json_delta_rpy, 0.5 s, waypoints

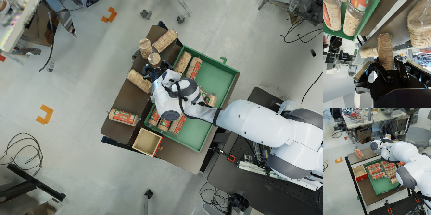R 862 -40 220, 58 -58 -57, 71 71 0, 55. Camera 655 237 1225, 6 -11 -99, -85 -52 0

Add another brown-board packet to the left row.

{"arm": {"position": {"x": -7.4, "y": 1.9, "z": 35.3}, "rotation": {"roll": 1.0, "pitch": 0.0, "yaw": -0.3}, "grip": 0.17}}
